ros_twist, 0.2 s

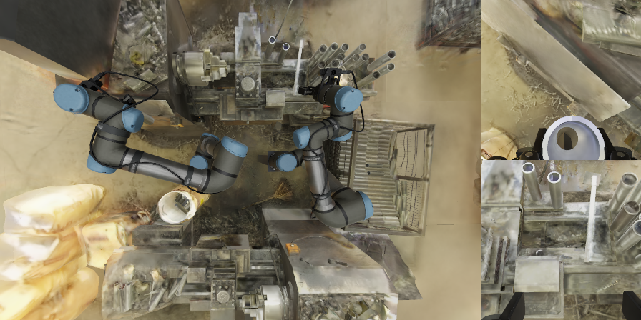R 380 -335 1344, 49 1 -87, 0 -100 -1, 87. L 276 521 1400, 19 16 -97, 65 -76 0, 46. Camera 64 28 2137, -4 -1 -100, -2 -100 1

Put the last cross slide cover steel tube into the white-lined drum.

right_twist: {linear: {x: 0.000, y: 0.000, z: 0.000}, angular: {x: 0.00, y: 0.00, z: 0.00}}
right_gripper: {position: 0.087}
left_twist: {linear: {x: -0.060, y: 0.282, z: -0.115}, angular: {x: -0.01, y: 0.01, z: 0.50}}
left_gripper: {position: 0.007}
